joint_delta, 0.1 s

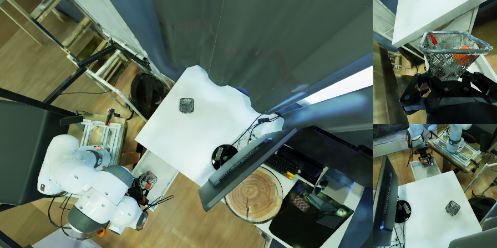R joints -2 50 -35 -138 82 110 23, 277 -116 -23, 15 68 -72, 74 -56 -37, 75. Camera 543 128 1143, -2 16 -99, 99 13 0

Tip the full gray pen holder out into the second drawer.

R490578502569478515546459
